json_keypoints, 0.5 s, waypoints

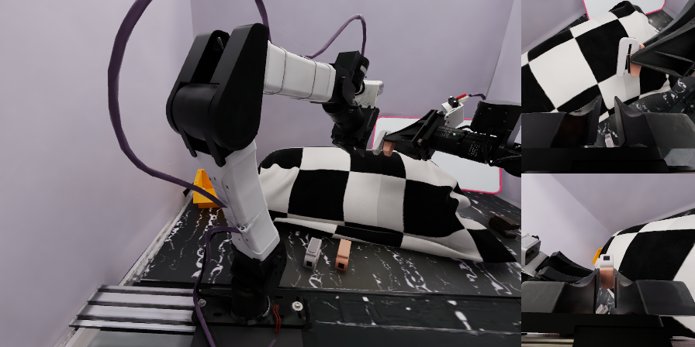R 314 -32 250, 80 60 4, 45 -55 -70, 25. L 285 64 234, 65 -55 -52, -64 -77 1, 25. Camera -330 279 406, 93 5 -37, 5 -100 1
{"right": {"points": [218.3, -104.1, 245.3, 304.0, -19.8, 265.9, 324.2, -44.4, 234.8]}, "left": {"points": [206.6, 130.1, 295.9, 270.8, 47.0, 233.7, 299.4, 81.3, 233.5]}}

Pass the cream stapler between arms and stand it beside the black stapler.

{"right": {"points": [218.0, -182.9, 265.2, 308.6, -107.8, 239.5, 314.6, -122.1, 226.9]}, "left": {"points": [222.0, 189.7, 292.5, 288.1, 106.4, 228.0, 324.2, 161.2, 227.7]}}
